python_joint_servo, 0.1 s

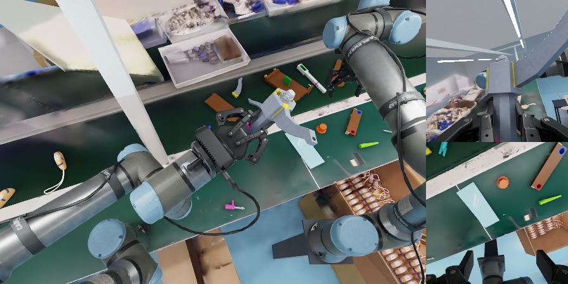R joints -81 -101 -81 248 92 14, 474 -438 298, -37 -6 -93, -6 -99 8, 88. L joints -136 -68 -129 21 82 13, 206 -70 573, 58 -81 9, -78 -58 -23, 32. Camera -80 39 1008, 46 1 -89, -1 -100 -2
right.servo_j([-1.410, -1.757, -1.406, 4.334, 1.597, 0.236])
right.gripper.move(0.088)
left.servo_j([-2.370, -1.180, -2.257, 0.370, 1.439, 0.218])
left.gripper.move(0.032)

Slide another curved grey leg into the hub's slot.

right.servo_j([-1.319, -1.879, -1.457, 4.621, 1.592, 0.099])
left.gripper.move(0.000)
